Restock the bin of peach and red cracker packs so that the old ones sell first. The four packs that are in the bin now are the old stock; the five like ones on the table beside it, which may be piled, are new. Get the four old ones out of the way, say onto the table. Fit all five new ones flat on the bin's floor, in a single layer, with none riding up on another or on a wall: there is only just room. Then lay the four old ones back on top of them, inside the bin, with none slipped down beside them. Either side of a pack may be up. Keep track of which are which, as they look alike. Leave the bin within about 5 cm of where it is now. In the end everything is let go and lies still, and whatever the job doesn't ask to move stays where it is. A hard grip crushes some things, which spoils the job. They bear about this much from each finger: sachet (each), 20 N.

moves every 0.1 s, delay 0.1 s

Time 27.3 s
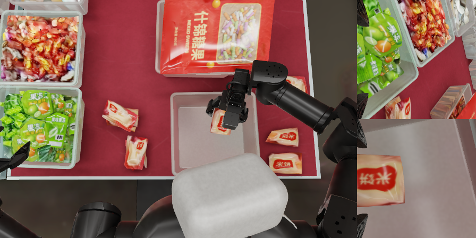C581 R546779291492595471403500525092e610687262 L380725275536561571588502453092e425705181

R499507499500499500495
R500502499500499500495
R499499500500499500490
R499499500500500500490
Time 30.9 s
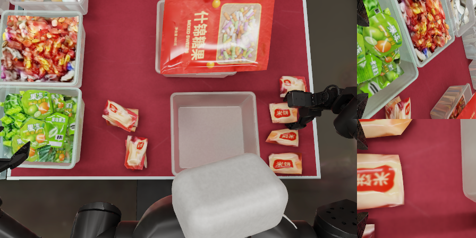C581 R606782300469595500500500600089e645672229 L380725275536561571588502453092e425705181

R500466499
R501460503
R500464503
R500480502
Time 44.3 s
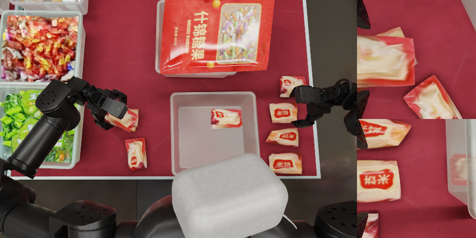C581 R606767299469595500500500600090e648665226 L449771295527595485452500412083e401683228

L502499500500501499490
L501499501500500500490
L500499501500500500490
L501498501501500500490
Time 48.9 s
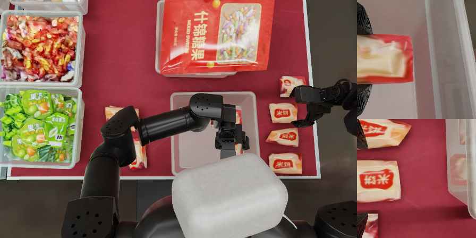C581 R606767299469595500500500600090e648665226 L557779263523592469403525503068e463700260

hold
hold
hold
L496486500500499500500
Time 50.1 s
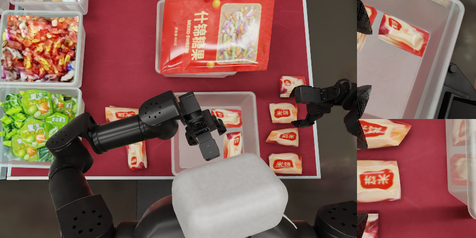C581 R606767299469595500500500600090e648665226 L527749271528594478411517459075e430696252

L430492522498472503505
L429500522497471504506
L430504523497471504500
L430510522497472503505
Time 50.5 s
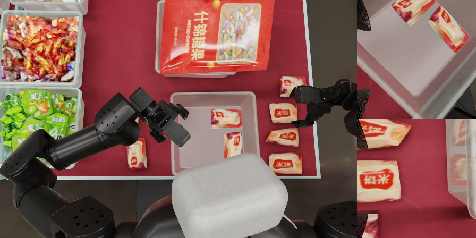C581 R606767299469595500500500600090e648665226 L499747279531594487435511425083e409688239

L429513523497472503500
L428517522496473503505
L429519523496474503500
L433522522496477503500e488486481
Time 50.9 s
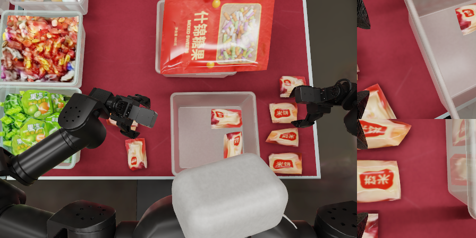C581 R606767299469595500500500600090e648665226 L472753288533594494468505405088e397677227

L438522520497481502500e493492485
L455518513498486501500
L467513510498491501500
L486507504499496500500
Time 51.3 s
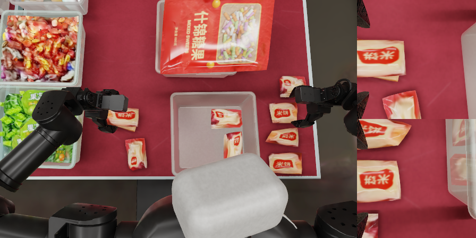C581 R606767299469595500500500600090e648665226 L450760294531595498492501400089e394673221

L494502502
hold
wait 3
L505511501
L510523502500501500500
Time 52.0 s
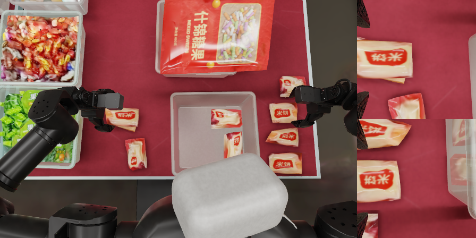C581 R606767299469595500500500600090e648665226 L447762295531595499494501400089e394673221

L512533500499501499496
L508535500
L504527500
L502517499
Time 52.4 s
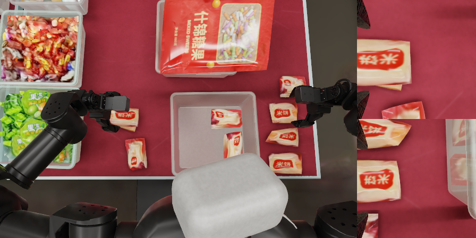C581 R606767299469595500500500600090e648665226 L450775295531595498494500400086e398681223

L501507501500501500490
L501503500500501500495
L501500500500500500490
L501500500500500500490
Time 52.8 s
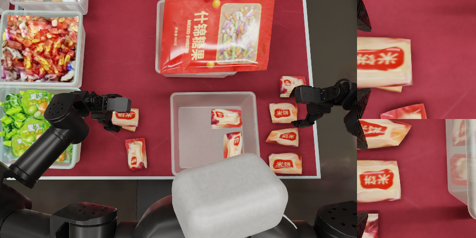C581 R606767299469595500500500600090e648665226 L450777295531595498493500400080e399682223

L501499500500500500490
L501499500500500500490
L501499500500500500490
L500499500500500500490
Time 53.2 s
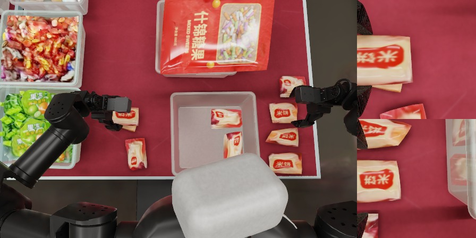C581 R606767299469595500500500600090e648665226 L451777295531595498493500400068e399682223

L500499500500500500490
L500499500500500500490
L500500500500500500490
L500500500500500500495
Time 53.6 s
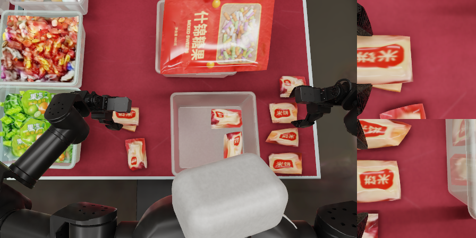C581 R606767299469595500500500600090e648665226 L451776295531595498493500400064e399682223

L500500500500500500495
L501487500500502500495
L502474499500504500505
L511457496499513500500
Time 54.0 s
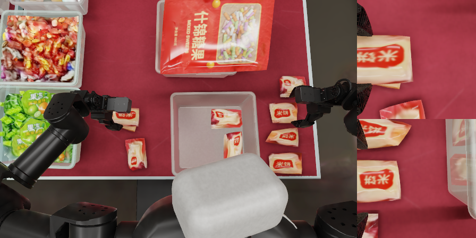C581 R606767299469595500500500600090e648665226 L451773295531595497491499400063e398681224

L521447491497522501500
L535447488498529501500
L544452483497533501500
L554464478496536502500
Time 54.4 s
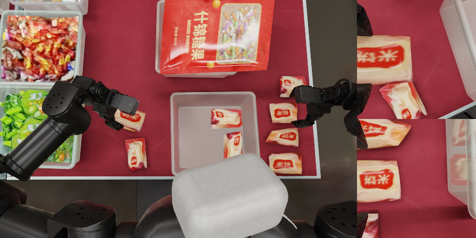C581 R606767299469595500500500600090e648665226 L461753289525595481458493409063e399679230

L559472477497538503500
L564484474497539503500
L566492473498539503500
L564498472498537505500
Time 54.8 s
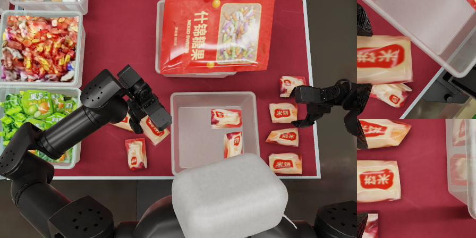C581 R606767299469595500500500600090e648665226 L484743279506594467418486444063e413685247

L560500472499536506500
L555503473500532506500
L551505475500527505500e564485537
L537507482500518503500
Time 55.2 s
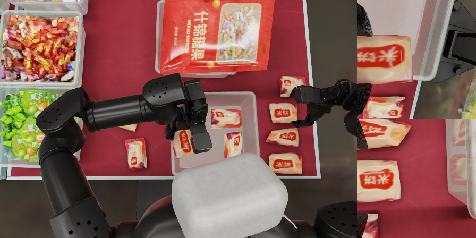C581 R606767299469595500500500600090e648665226 L509744268484593467403479488063e434680268

L524509490501511502500
L511506496500505501500e517494507
L504502498e507492505
L499500502
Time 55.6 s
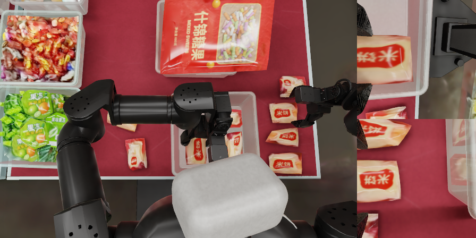C581 R606767299469595500500500600090e648665226 L517746264478592469403477502063e447678274

hold
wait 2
L501515498
L502529496
L498550492
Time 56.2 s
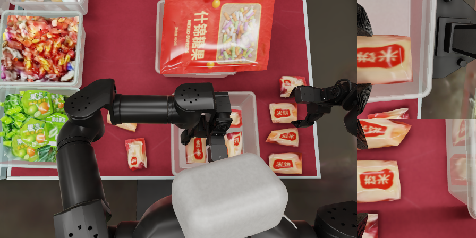C581 R606767299469595500500500600090e648665226 L518749265478593470403477502063e447678274

L496563491e510512495
L490560492e508510496
L487549498
L490533500
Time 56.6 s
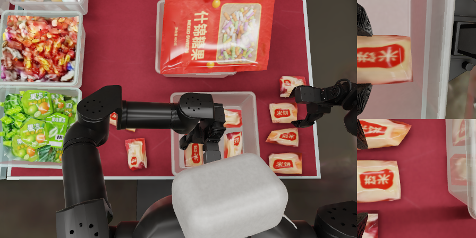C581 R606767299469595500500500600090e648665226 L516772262478593470403478502063e450682272

L494520498
L501509499500500501514
L505503499500500501510
L504500499500500500507
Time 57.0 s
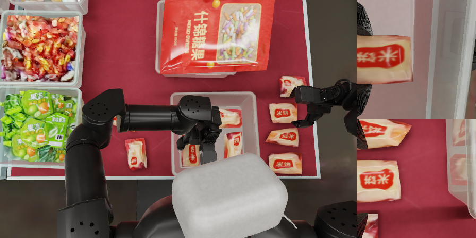C581 R606767299469595500500500600090e648665226 L515779262477592470403476502069e451685271

hold
hold
hold
L503488500
L505475500
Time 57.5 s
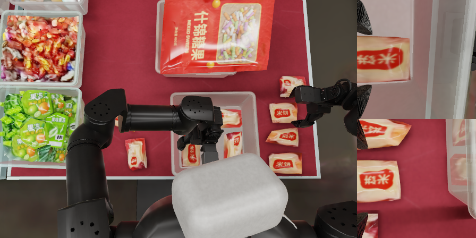C581 R606767299469595500500500600090e648665226 L515778262477592469403476502073e451685271

L503456501501499497500
L498442502500498496500
L485437503500498495506
L476439504501497494506e454462503
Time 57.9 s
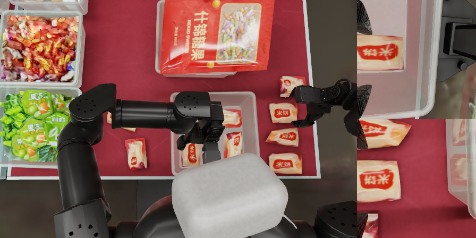C581 R606767299469595500500500600090e648665226 L515760261480593468402479500073e443678272

L457456504501496494508e440463491
L444471506502497493506
L435494503501496494507
L435509503501496494505
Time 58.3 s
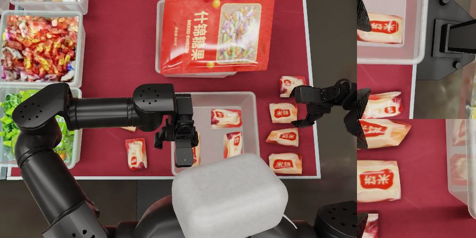C581 R606767299469595500500500600090e648665226 L497744262491595469401489496081e421667266

L437526500500496495507
L441537500499495496505
L450542499499496497505
L457542499499496497500
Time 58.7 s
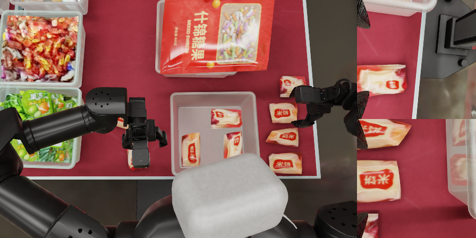C581 R606767299469595500500500600090e648665226 L474755262501595470400498492088e402664249

L470532497499497498500
L478524499e496508489
L491512499e499507494
L497504500
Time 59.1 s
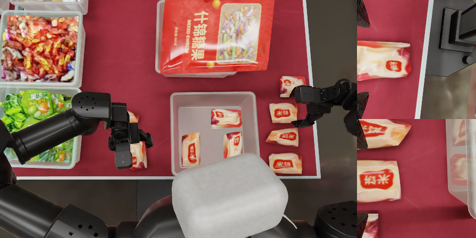C581 R606767299469595500500500600090e648665226 L463767261504595470401500489090e399665242

hold
hold
hold
L501512497
L502524494500499500500
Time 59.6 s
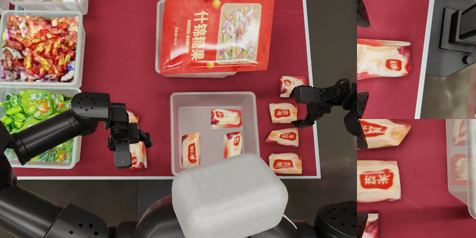C581 R606767299469595500500500600090e648665226 L463769262504595470401500488090e400667242

L503532492499498500495
L502534494499498500495
L500526496
L500517497
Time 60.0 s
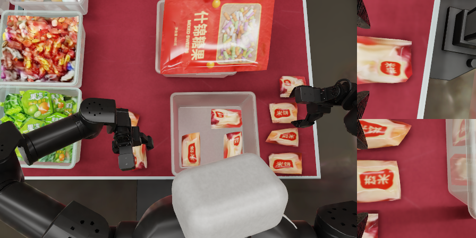C581 R606767299469595500500500600090e648665226 L463780260505595470401501486087e401670243

L501507499500500500490
L501502499500501500495
L500500500500501500490
L501499499500500500490
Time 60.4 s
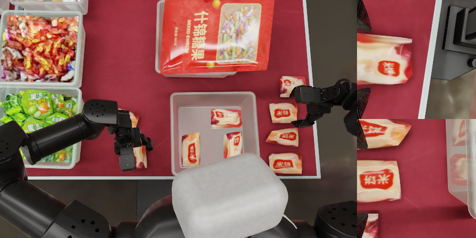C581 R606767299469595500500500600090e648665226 L463783260505595470401501486080e403672244

L501499500500500500490
L500498500500500500490
L500499500500500500490
L500499500500500500490
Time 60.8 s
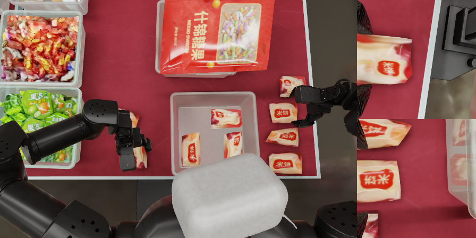C581 R606767299469595500500500600090e648665226 L464783260505595470401501486069e403672244

L500500500500500500490
L500500500500500500490
L500500500500500500490
L500500500500500500495
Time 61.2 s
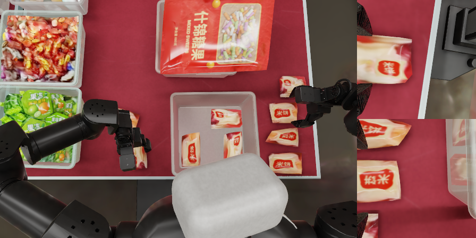C581 R606767299469595500500500600090e648665226 L464782260505595470401501486065e402672244

L500500500500500500495
L501485500499498500495
L502470501499495499505
L512450509497483496500
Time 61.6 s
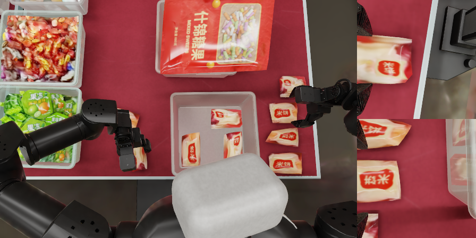C581 R606767299469595500500500600090e648665226 L464779259506595468401501484065e401670243

L521436512494473495500
L532436521496467493500
L541441524497463492500e487487480
L549456528501462494500e494496489
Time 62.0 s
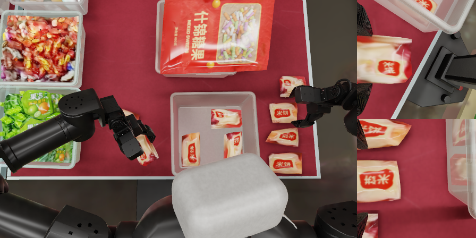C581 R606767299469595500500500600090e648665226 L475755265528591468417506444065e396663237

L533478518503478497500
L537483513503480497500
L529489513502482498500
L537491512504484500500
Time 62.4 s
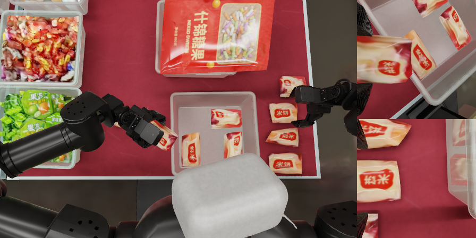C581 R606767299469595500500500600090e648665226 L489745274541590485446511416065e396663236

L530498515504482503500
L550495517506476503500
L560499526507469504500
L572498528507468505500e598552564
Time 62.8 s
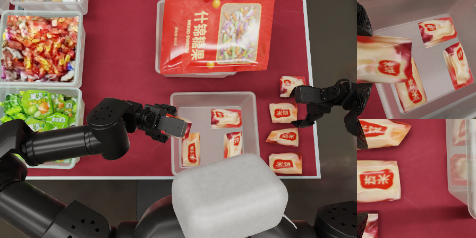C581 R606767299469595500500500600090e648665226 L502745283538592504474515404065e405670248

L563501520504475503500e590520561
L546503522504481505500e575503548
L529500515503489505500e552498532
L518498508502495503500e531497518
